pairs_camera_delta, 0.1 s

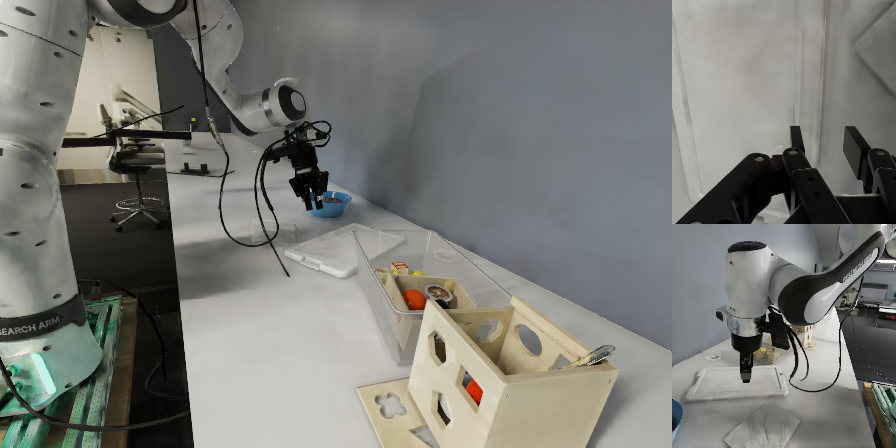R -63 -52 971, 20 97 14, -76 7 64, 35. Camera 374, 5 -94 -33

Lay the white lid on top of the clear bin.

position x=+5 y=-1 z=+11 rotation rx=-2.2 ry=+0.4 rz=-1.3 grip=+1
